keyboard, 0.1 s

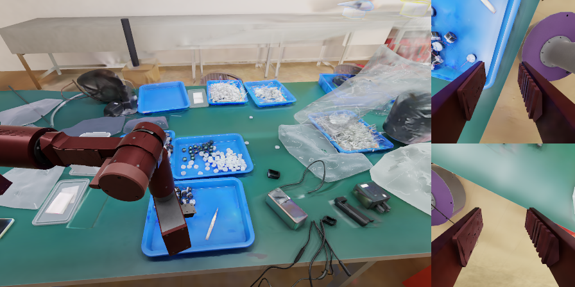R 562 476 258, 1 100 0, 87 -1 50, 43. L -101 487 244, 1 100 1, 39 1 -92, 32. Base. Head 0 40. Camera 631, 0 64 77, 100 1 0

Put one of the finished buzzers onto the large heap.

R> x1 L> x1 B 5 1 -0.1
